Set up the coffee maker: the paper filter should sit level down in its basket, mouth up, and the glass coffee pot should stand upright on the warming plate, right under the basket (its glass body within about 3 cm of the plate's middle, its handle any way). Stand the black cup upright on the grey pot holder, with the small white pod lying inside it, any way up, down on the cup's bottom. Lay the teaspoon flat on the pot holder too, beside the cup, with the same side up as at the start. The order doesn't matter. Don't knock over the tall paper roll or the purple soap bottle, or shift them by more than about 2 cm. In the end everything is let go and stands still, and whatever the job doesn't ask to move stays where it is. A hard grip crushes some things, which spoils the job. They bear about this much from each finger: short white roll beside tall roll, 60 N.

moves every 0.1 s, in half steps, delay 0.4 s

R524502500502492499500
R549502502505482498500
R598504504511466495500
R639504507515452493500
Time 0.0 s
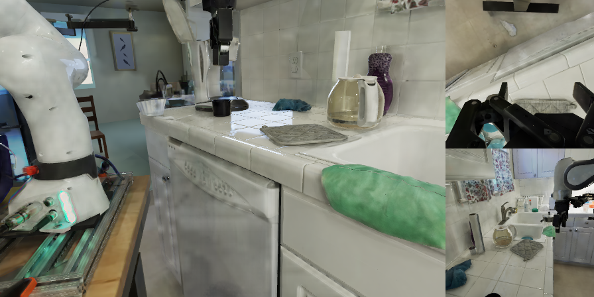C517 R494503408497600500484500599084e378420391

R670506511518444492500
R684510514521440493500
R692512517524436489500
R694510516525436487500
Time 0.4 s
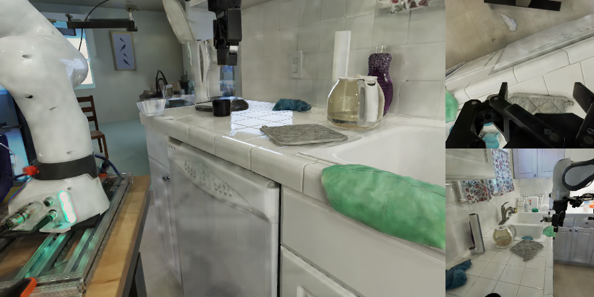C517 R500504408500600501475499597084e382419391

R694508518527434481500
R694506518528434479500
R694504518530432473500
R697504519531432471500
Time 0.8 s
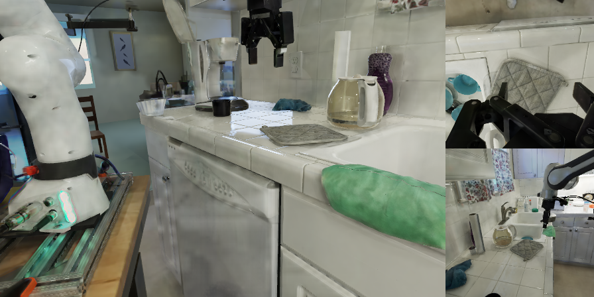C517 R522505409504599513447491584084e402415391

R696504517534430469500
R694506516534430469500
R679504512535434471500
R665504511533440472500
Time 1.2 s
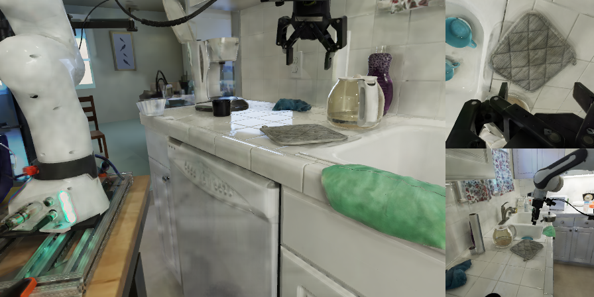C517 R547506412508595530422487561084e425418394

R630500512527452477500
R600496512520462482500
R564490511515476489500
R539484509510484493500
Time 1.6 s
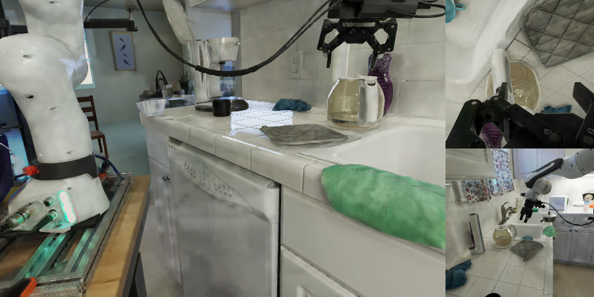C517 R571507414510587548405493532084e447427396

R523482507506490495500
R515480504505492496500
R511482504505494498500
R508486503504496498500
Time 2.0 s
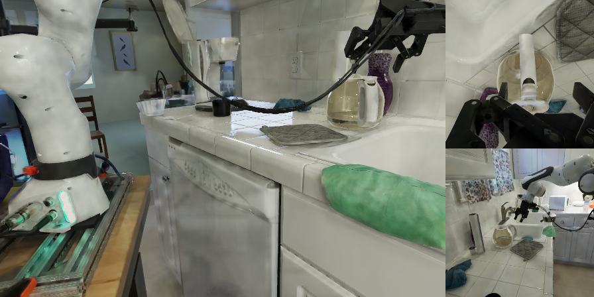C517 R584510415508582557401498516084e461437393

R506490499
R504496500
hold
hold
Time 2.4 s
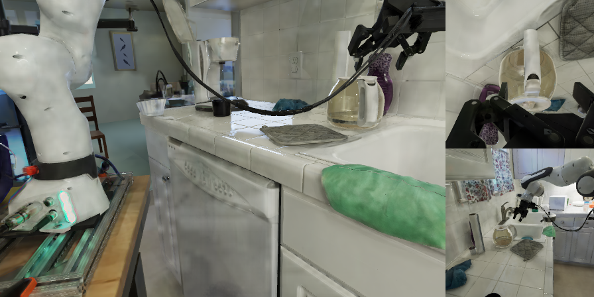C517 R586508416507581558401499513084e463439393

hold
hold
hold
hold
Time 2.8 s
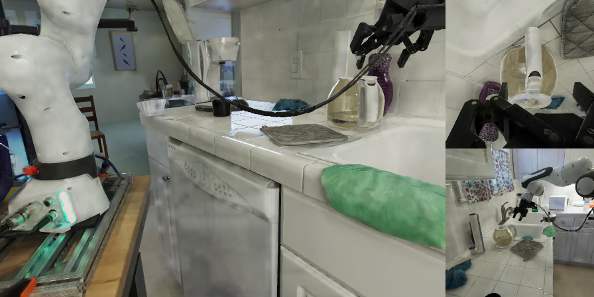C517 R587507416507580559401500512084e464440392

R500516511500498500486
R501532522500498500486
R502552534500498500481
R505564541499498498490
R510572546498500496487
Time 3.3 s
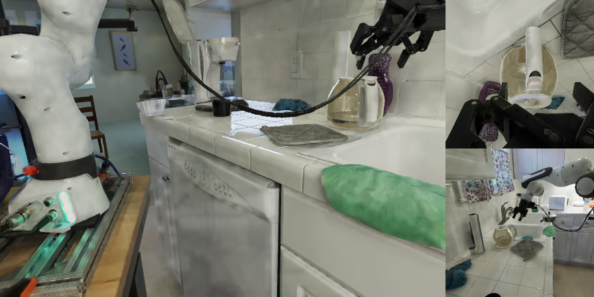C517 R587507416507580559401500512083e464440392

R509574549498502496494
R508562542498504496492
R504552533
R502532519497504497500
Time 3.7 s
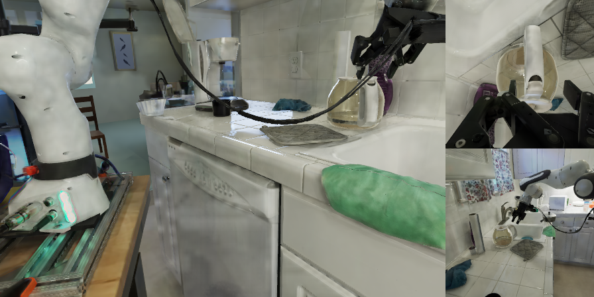C517 R587513420505579561400498510063e466442393

R501518508496502495500
R501508502496502495500
R502506499496504495500
R500506500497504497460
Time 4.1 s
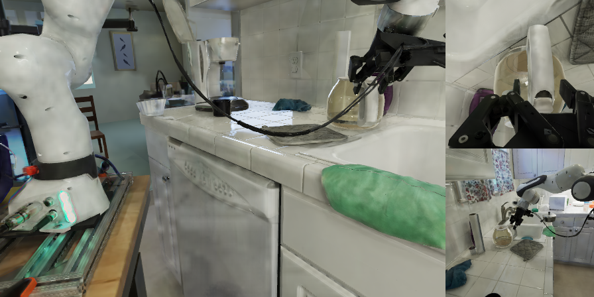C517 R588522427504579561400498510054e468444395

R500506500497504497460
R496504502497502497460
R494502501497502499460
R493498499499500498467
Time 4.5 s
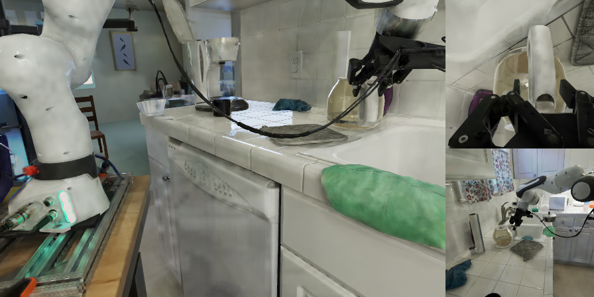C517 R588523427505579561400499510053e468445396

R494496496499500498473
R494496496500500500473
R497496497500500500473
R499496498
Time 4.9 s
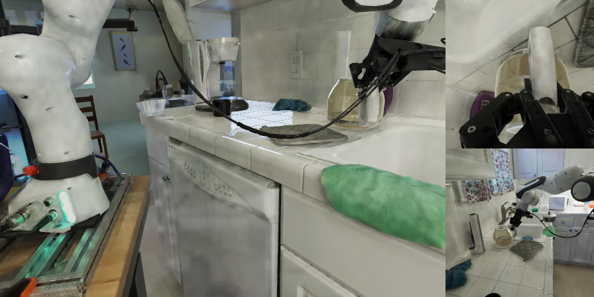C517 R589524428506580560401500511027e468444396

R501496502
R501496502
R503496501
R503496501
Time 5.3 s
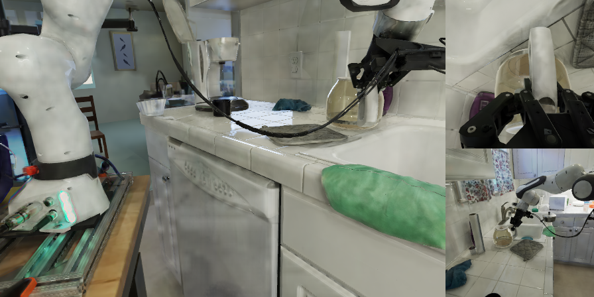C517 R588524427507580560401500511027e467443396

R503496501
R503496501
R503496501
R503496501
R503496501
R503496501
R503496501
R503482501
R503468501
R485450516
R467440528501496502490
R433436552500494504490
R405438567499494507490
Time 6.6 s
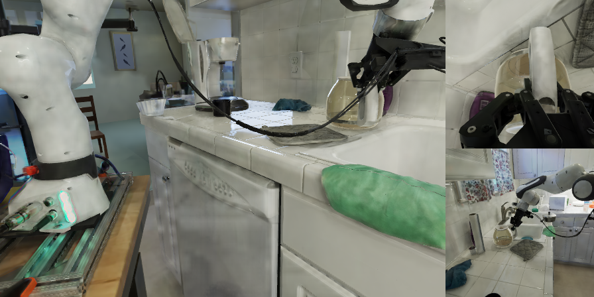C517 R588523427507580560401501511027e466442396

R380444580499494507490
R363448586497494508490
R357454586496494506490
R359460586495494504490
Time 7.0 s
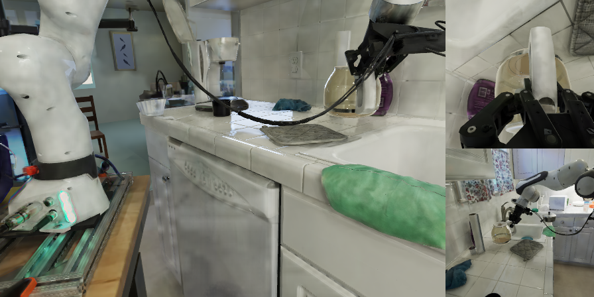C517 R586515432508579561400503508027e462439397

R362468588495494502490
R367474590493496503490
R374482596492496501490
R384488603492496501490
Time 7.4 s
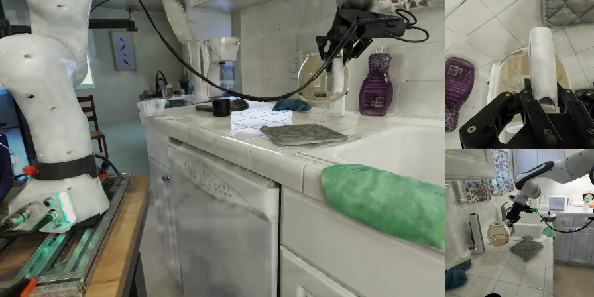C517 R570505446502578562400501502027e451429400

R394496609492496501490
R404504613492496501490
R417512618494498501490
R428520622494498501490
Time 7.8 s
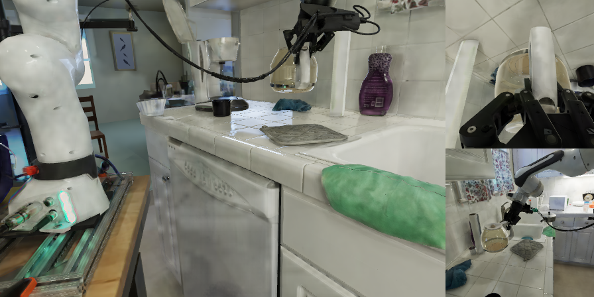C517 R552500462498578562400501497027e437422402

R439526628494498501490
R448530633
R462534629496500500490
R474538628496500500490
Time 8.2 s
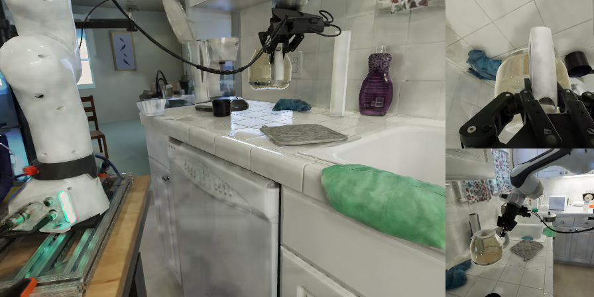C517 R536499484495579562400500491027e430419404

R490536599
R503530575
R515518544
R522508525
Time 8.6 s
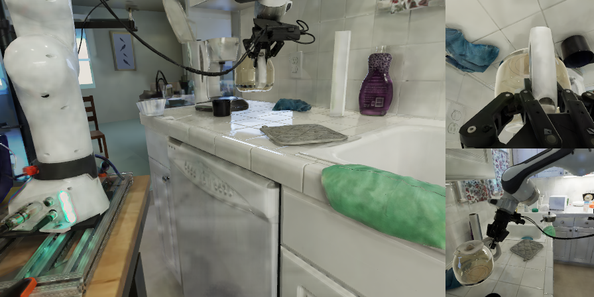C517 R527502502494579561401501489027e429420408

R524502513
R520498511
R518500510
R518500510
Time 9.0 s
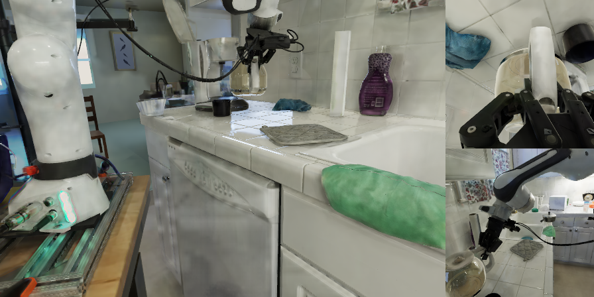C517 R524507512493579560401500488027e431421411

R515502509
R510504508
R507504506
R503502501
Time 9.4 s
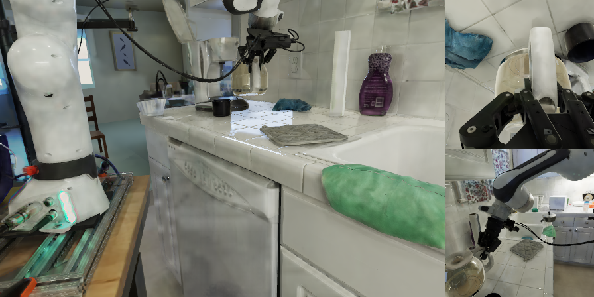C517 R525506512493580560401500489027e432421412

hold
R500498496
R498496496
R497498497
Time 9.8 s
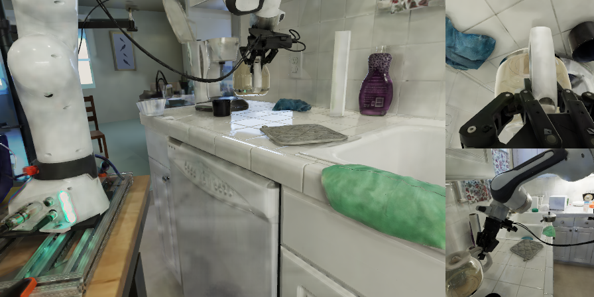C517 R526507514494580559401500490027e434422412

R497498497
R495498498
R485502511500498500490
R475504522
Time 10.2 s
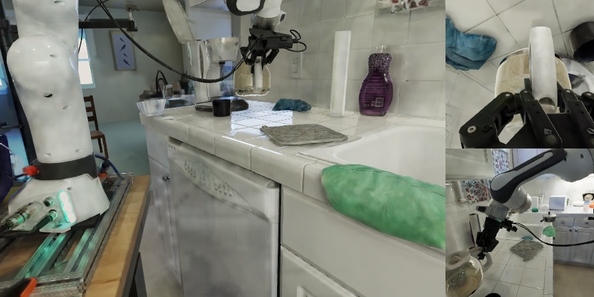C517 R527507514494580559401500490027e434422413

R457510546503498501490
R443516563
R434520572
R429524576
R435522569
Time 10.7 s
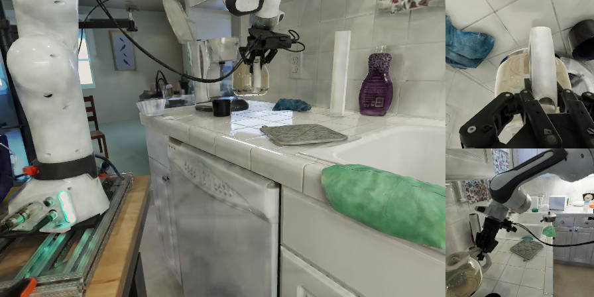C517 R525507515493580560401500489027e434422413

R444518560
R451516553
R456514548
R455514547
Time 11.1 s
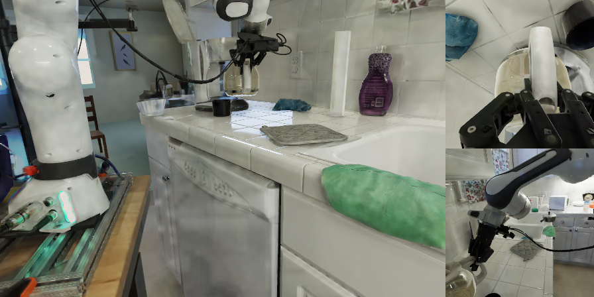C517 R516508526493580560401500488027e433422415

R453514547
R460514542
R465514535
R474514525
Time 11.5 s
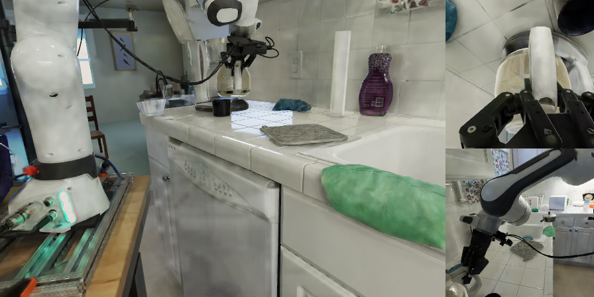C517 R508509535492579560401500488027e432423417

R480516520
R490516511
R494518505
R496518502
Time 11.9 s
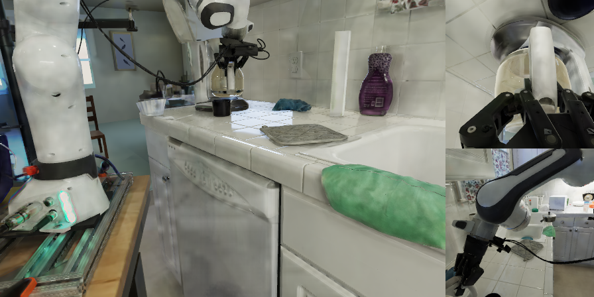C517 R502509542492579561401499488027e431423419

R498516501
R498512501
R497512499
R496510500501502497527
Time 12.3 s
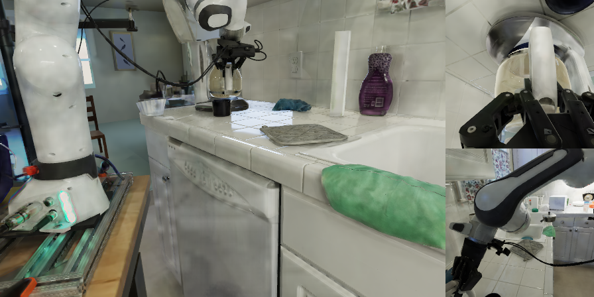C517 R501510543492579561401499488027e431423420

R496510500501502497527
R496510500502500499527
R494510496500500500520
R495512494499500503511
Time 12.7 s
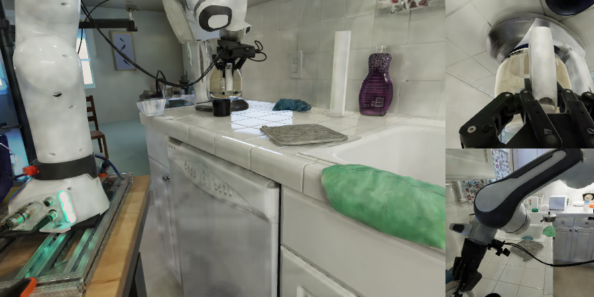C517 R501511543492579561401499488027e431423420

R497510493
R498508495
R498504496
hold
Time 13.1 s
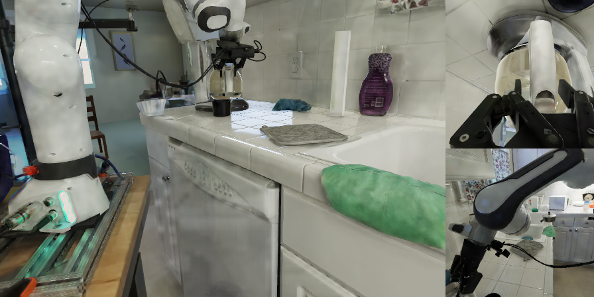C517 R501511544494579561401501489053e431423420

hold
hold
hold
hold
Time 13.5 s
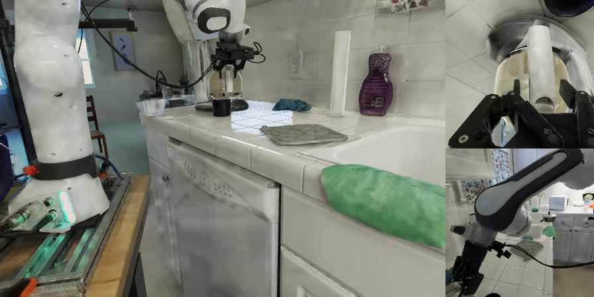C517 R500512543493579561401499490054e431423420

hold
hold
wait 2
R502480486
R502462471
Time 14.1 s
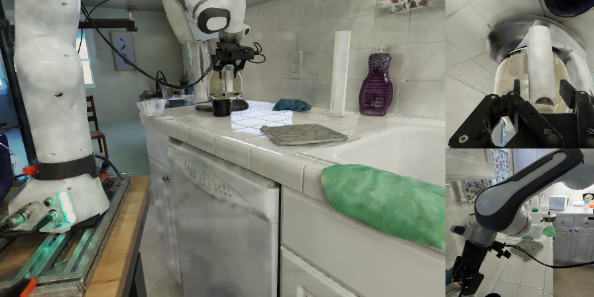C517 R500512543493579561401500489054e431423420

R504434450
R503416433
R484424435497506503500
R466442443494514507500
R419482471485534516500
R379516493478552523500
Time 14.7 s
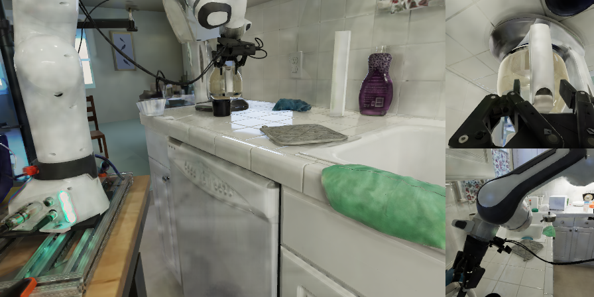C517 R502507541493579561401500489054e428422418

R353542509474560525500
R344556518475562522500
R346560508480556520494
R353562496484550518494
